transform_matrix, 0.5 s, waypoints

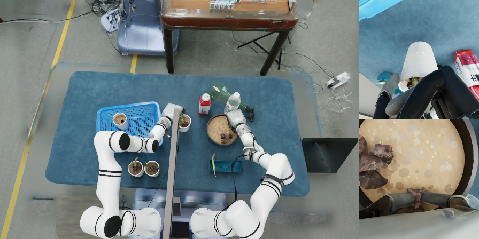R 507 -290 40, -4 14 -99, 95 32 1, 6, tips -4 102 108, -18 106 142, -21 81 87, -36 80 73, -52 81 66. L 480 -12 154, -13 -48 -87, 96 -26 0, 71, tips 5 80 136, 16 141 148, 23 71 93, 31 80 72, 46 87 62. Camera 16 -29 1314, 38 2 -93, 1 -100 -2
right matrix: -0.318 0.947 -0.037 0.507 0.937 0.320 0.136 -0.290 0.141 0.009 -0.990 0.040; gripper: 0.006; thumb: -0.004 0.102 0.108; index: -0.018 0.106 0.142; middle: -0.021 0.081 0.087; ring: -0.036 0.080 0.073; little: -0.052 0.081 0.066
left matrix: 0.227 0.965 -0.134 0.480 0.837 -0.264 -0.479 -0.012 -0.497 -0.004 -0.868 0.154; gripper: 0.071; thumb: 0.005 0.080 0.136; index: 0.016 0.141 0.148; middle: 0.023 0.071 0.093; ring: 0.031 0.080 0.072; little: 0.046 0.087 0.062

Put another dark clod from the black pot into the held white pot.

right matrix: -0.309 0.950 -0.038 0.506 0.940 0.311 0.138 -0.291 0.143 0.007 -0.990 0.055; gripper: 0.000
left gripper: 0.045; thumb: 0.005 0.079 0.136; index: 0.016 0.140 0.148
